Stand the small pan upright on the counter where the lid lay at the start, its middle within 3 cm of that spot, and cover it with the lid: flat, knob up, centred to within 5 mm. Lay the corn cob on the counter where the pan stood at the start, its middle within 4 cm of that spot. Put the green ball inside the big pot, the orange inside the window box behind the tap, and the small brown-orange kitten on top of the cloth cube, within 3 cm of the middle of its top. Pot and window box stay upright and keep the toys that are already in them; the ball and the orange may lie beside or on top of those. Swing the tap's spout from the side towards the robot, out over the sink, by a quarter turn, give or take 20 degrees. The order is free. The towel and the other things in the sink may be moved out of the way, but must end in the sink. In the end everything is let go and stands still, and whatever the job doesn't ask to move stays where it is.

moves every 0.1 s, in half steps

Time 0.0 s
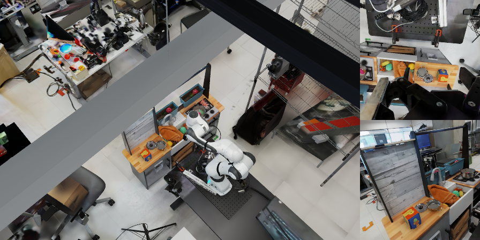C559 R522999572496600501434498425089e610999488

R485524510500508500494
R467546519500514500494
R452568529500522500500
R456558524499518498500
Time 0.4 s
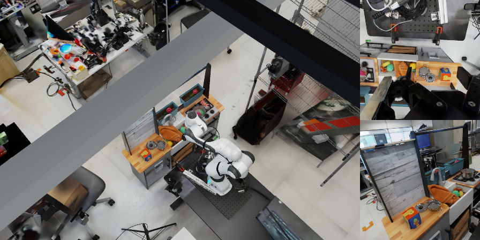C559 R519999575496600501430498429083e607999490

R453562526497522499495
R450562529498526501495
R445570534499530503500
R457556526498524501500
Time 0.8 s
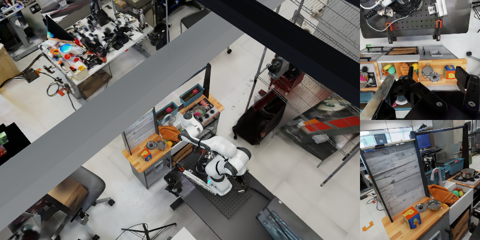C559 R513999578497600501422498437078e601999494

R455558527498526501495
R450560529498530501495
R443568533499534503500
R455556527499526503500
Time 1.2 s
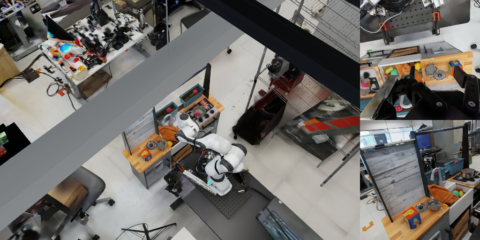C559 R506999582497600501415498447073e594999500

R455560527498528501495
R452562529498532501495
R444568532498536501500
R439574535498538501500
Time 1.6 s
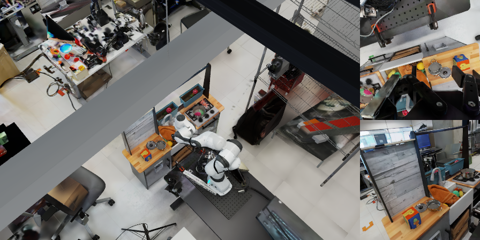C559 R501999585498600501408499460067e586999506

R436576537498540501500
R436570538498540501500
R435568539498540501492
R434568542498542501492
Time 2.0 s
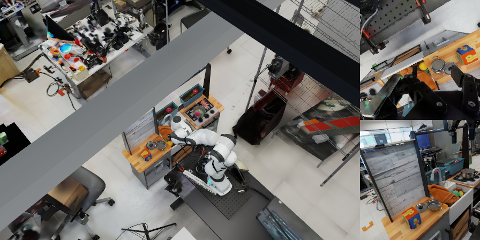C559 R493999589497600501402498479062e577999516

R440562541497538499495
R439564544499538498500
R438568546499540498500
R443560542500536500500
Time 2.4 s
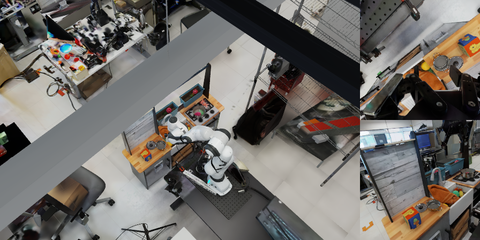C559 R486999593498600500400498498060e568999527

R441564543500538500493
R439566544500542500493
R445556538499536498495
R442560540499538498500
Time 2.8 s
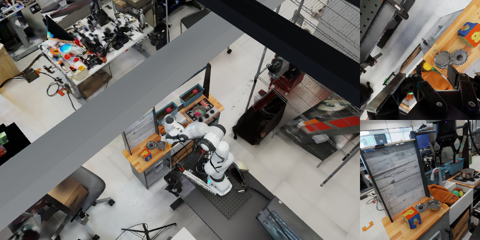C559 R480999597499600500401499517053e561999538

R438564542500540500500
R441558538502536499500
R439566539500536500494
R436570541500538500494
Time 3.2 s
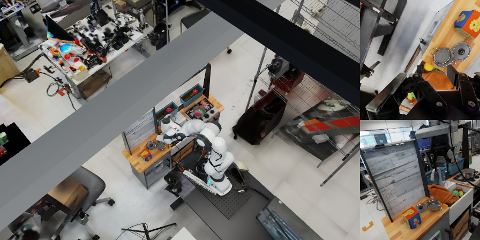C559 R474999601499600499406499535049e554999548

R438568542502536499500
R435572545502536499500
R434576546502536499500
R432578547502536499500
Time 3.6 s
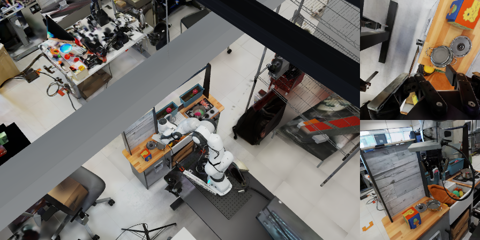C559 R466999605500600499414500551047e546999556

R431580550502536499495
R429582551504534498495
R430582553504532498500
R444562544504522500500
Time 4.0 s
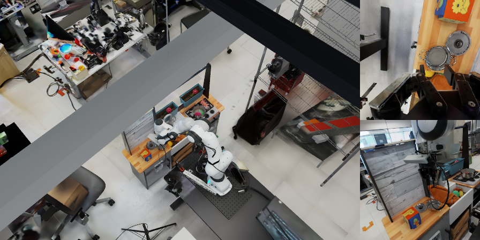C559 R459999609500600498423501564042e537999563

R442562545504520500500
R441562547504518500500
R435568550504520500500
R447556542504514500500
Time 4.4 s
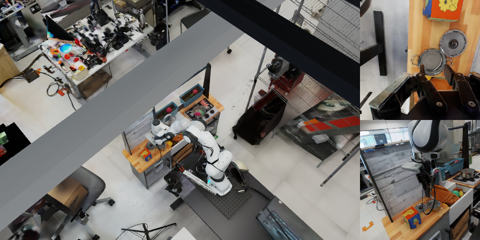C559 R452999613500600498429501571042e531999567

R444562541504510498500
R443564542504508498500
R436570547504506498500
R448556539502506499500
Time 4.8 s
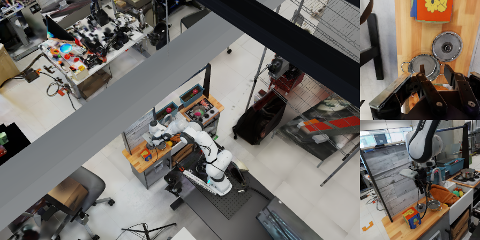C559 R445999617499600499431500573042e525999570

R449560541
R447562542
R444564544
R450554538
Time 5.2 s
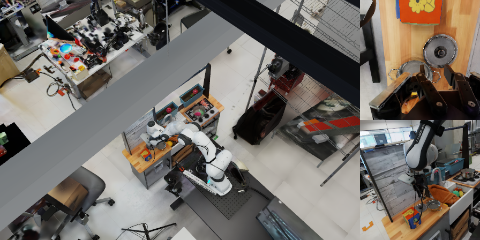C559 R440999621499600499432500573042e521999572

R457556530
R468552525
R472546521
R478538518
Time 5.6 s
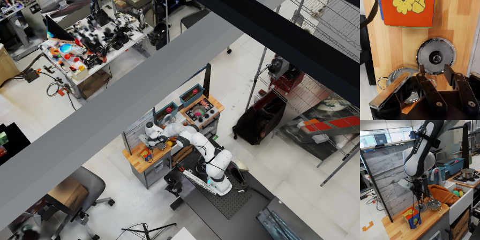C559 R436999623499600499432500574042e518999573

R481530516
R483524515
R485518514
R487516513
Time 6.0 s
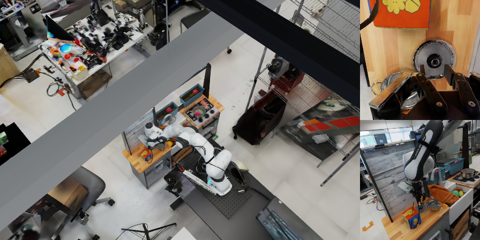C559 R435999624499600499433500574042e517999573

R488516512
R488516512
R489512510
R491506509
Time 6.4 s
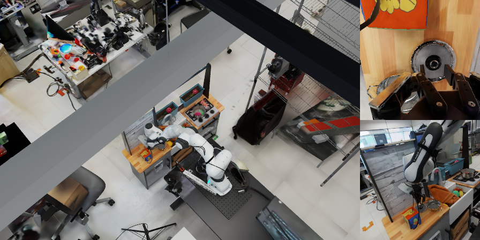C559 R434999625499600500433500574042e517999573

R493500508
R495496507
R495496507
R496496506
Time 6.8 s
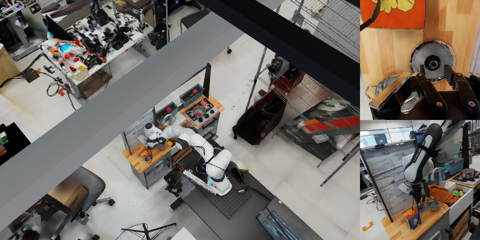C559 R434999625499600500433500574042e517999573

R496496504
R496498502
hold
hold
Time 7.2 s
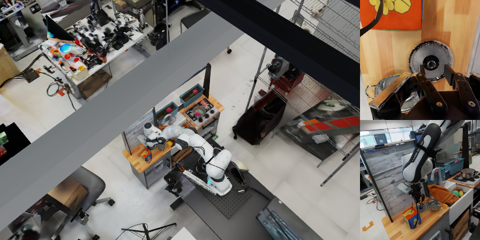C559 R433999626500600500433500574042e516999572

hold
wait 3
R501512502
R501524502
R501532502
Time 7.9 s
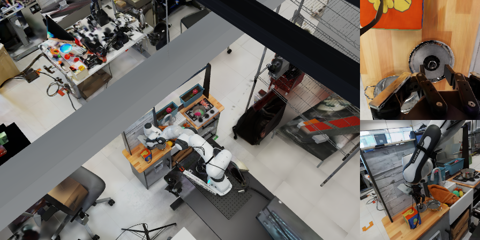C559 R433999626500600499433501574042e516999572

R499536503
R497534504
R496530504
R494524505
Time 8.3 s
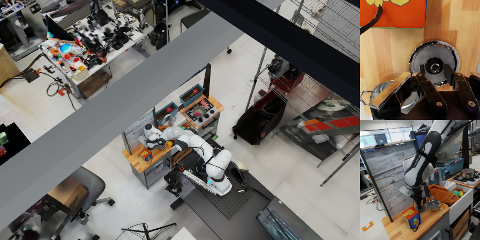C559 R434999626501600499433501574042e516999572

R494520505
R493516504
R495512503
R495508503502500499460
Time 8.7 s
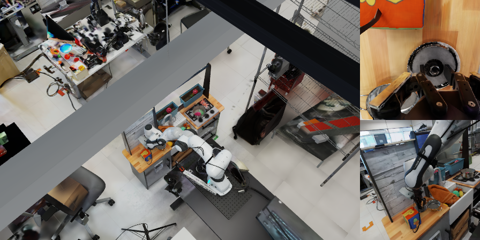C559 R433999626500600499433501574040e516999572

R498506501502500499460
R500506500502500499462
R502508499500500500472
R502510499500500500481
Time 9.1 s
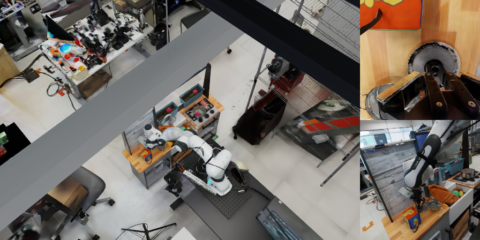C559 R433999626500600500433501574018e516999572

R502510499500500500482
R502510499500500500482
R502510499
R496486500
R488462499
R484440499
R479418499
R487426497
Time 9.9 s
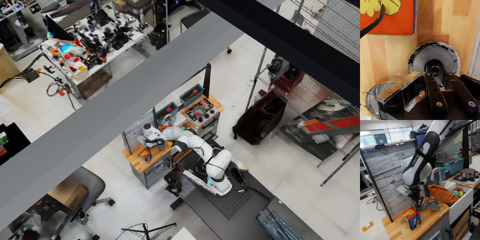C559 R430999627499600500432500574018e515999572

R496444497
R504466496
R511480495
R513486494
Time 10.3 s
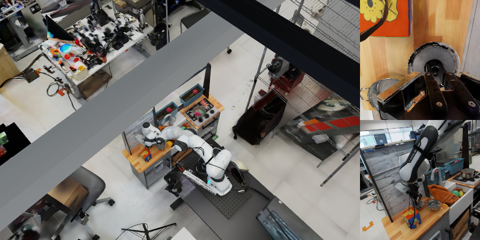C559 R429999627499600500432500574018e515999571

R512486492
R512486492
R510486493
R507488496
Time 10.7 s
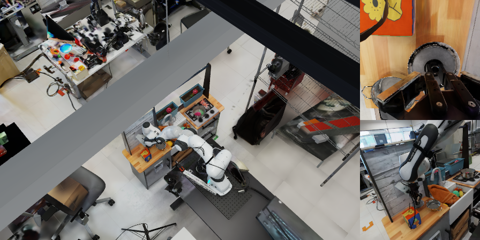C559 R430999627500600500432500574018e515999571

R505492497
hold
hold
R498504501
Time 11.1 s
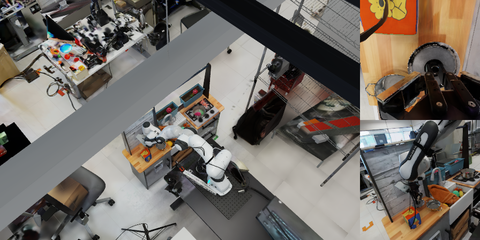C559 R431999626501600499432501573018e515999571

R496504502
R495504503
R495504503
R493504504
R493504504
R493504504
R493504504
R495504503
R495504503
R495504503
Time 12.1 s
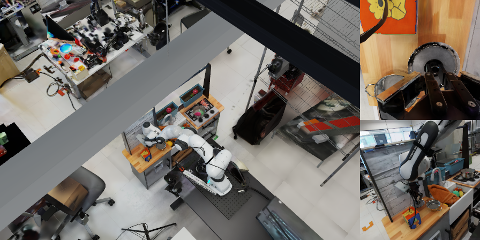C559 R431999626501600499433501574018e515999571

R496504502
R496502502
R496502502
hold
hold
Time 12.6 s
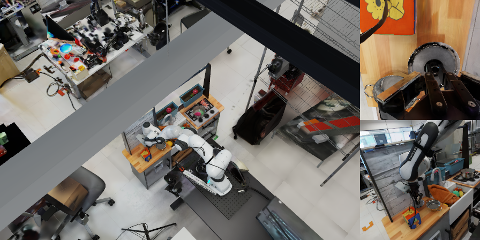C559 R430999627500600500433500574018e515999571

hold
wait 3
R518458496
R538416495
R537384466
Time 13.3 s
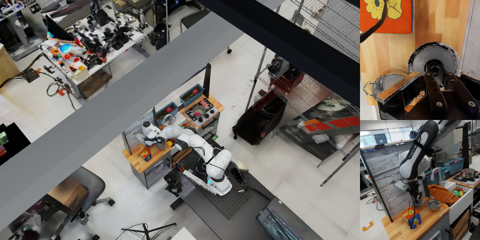C559 R430999628499600500433499574018e516999571

R534364434
R519384403
R507414387
R500446384
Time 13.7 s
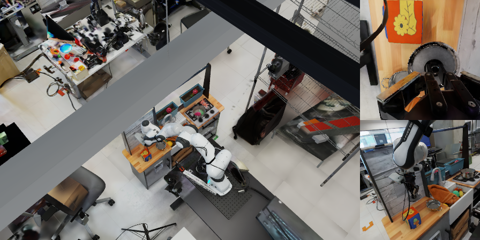C559 R427999618499600500432499574018e517999568

R508472413
R502484423
R494488429
R486488427
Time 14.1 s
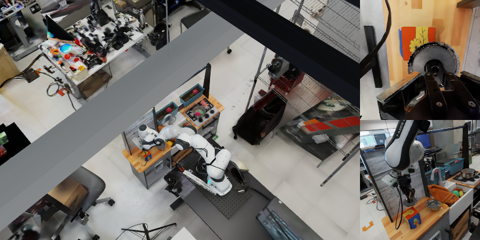C559 R423999606500600499432500573018e514999563

R475490419
R468492413
R471494423
R468498427
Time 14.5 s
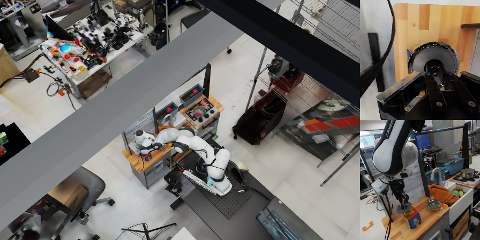C559 R417999593499600499432501573018e511999557

R463504431
R469506446
R463514444
R461522444
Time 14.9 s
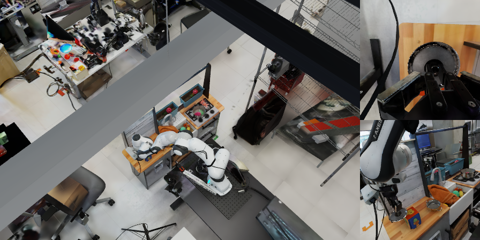C559 R411999582499600499432500573018e509999553

R470520457
R470530457
R468540458
R472556471
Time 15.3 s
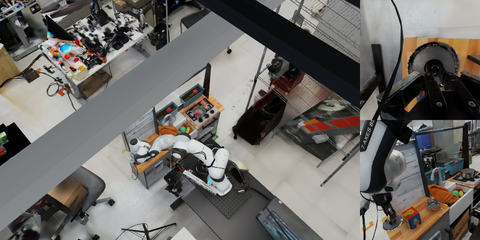C559 R405999574499600498432500573018e506999550

R479570484
R491576504
R501576520
R503568528
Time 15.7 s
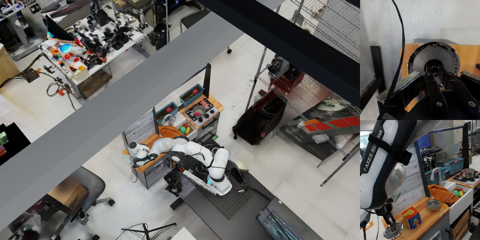C559 R405999573500600499433501574018e503999548

R503560528
R499538521
R497534517
R496530515
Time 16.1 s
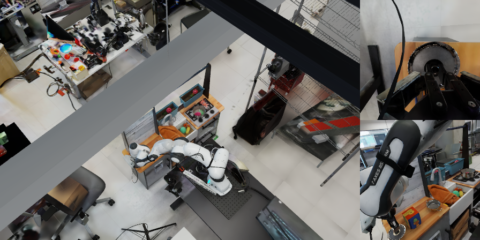C559 R405999575500600499433501575018e503999549

R497524513
R499526512
R499524512
R499522512
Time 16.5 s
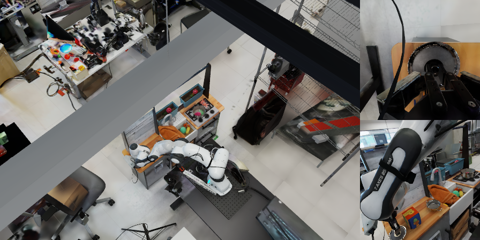C559 R405999576500600499434501575018e503999549

R498516510
R498514510
R499514507
R499512507
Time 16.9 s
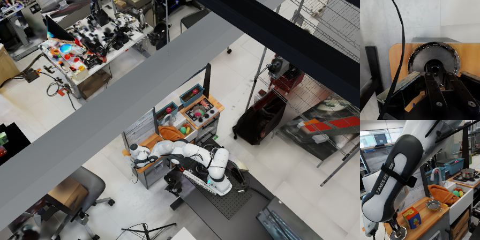C559 R405999576500600499434501575018e503999549

R501512506
R501512506
R501508506
R501504506
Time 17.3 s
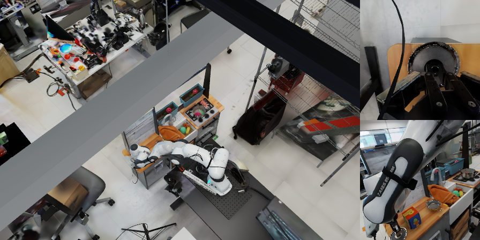C559 R405999576500600499434501575018e503999549

R501502506
R503502505
R503502505
R504502504
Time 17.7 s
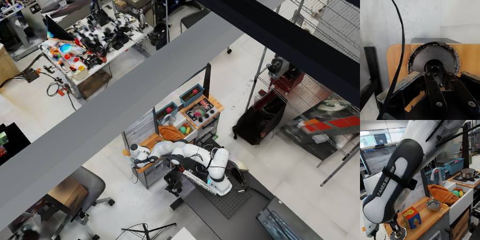C559 R405999576499600499434500575018e503999549

R504502504
R505502502
R504502500
R504502498
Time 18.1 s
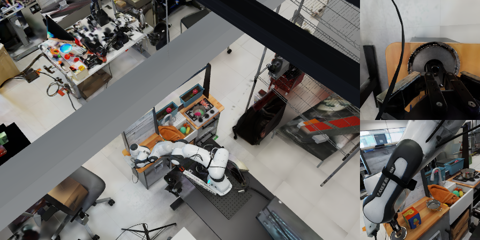C559 R405999577500600500433500574018e503999548

R504502498
R504502498
hold
hold
